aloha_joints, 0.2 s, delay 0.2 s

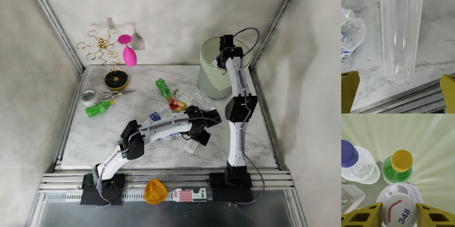R joints 4 138 148 -69 22 19, 572 -337 203, 49 -34 -80, -42 -90 12, 30. L joints -68 131 125 -76 -5 -39, 187 -131 114, 12 -8 -99, -48 -88 1, 85. Camera -166 -6 965, 50 -1 -87, -1 -100 1
[-1.184, 2.294, 2.178, -1.333, -0.092, -0.686, 0.91, 0.078, 2.413, 2.590, -1.203, 0.377, 0.335, 0.33]

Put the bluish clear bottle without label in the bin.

[-1.189, 2.261, 2.047, -1.228, -0.095, -0.672, 0.92, 0.078, 2.430, 2.606, -1.221, 0.376, 0.336, 0.46]
